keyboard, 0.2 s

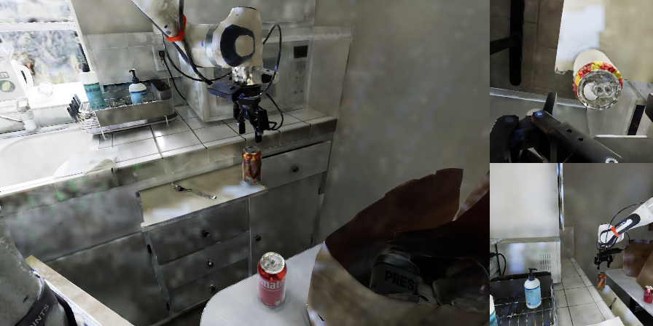R 6 310 703, 1 100 -1, -55 1 84, 87. Camera 576, -2 50 87, 100 3 0

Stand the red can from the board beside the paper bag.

> f1
